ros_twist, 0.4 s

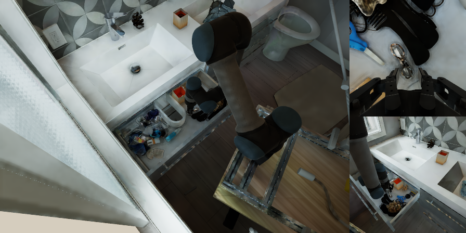R 428 75 -230, 0 0 -100, -72 70 0, 38. Camera 4 596 983, 33 -31 -89, -65 -76 2

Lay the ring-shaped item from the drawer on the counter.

twist: {linear: {x: 0.002, y: 0.001, z: -0.009}, angular: {x: 0.00, y: 0.00, z: 0.00}}
gripper: {position: 0.038}
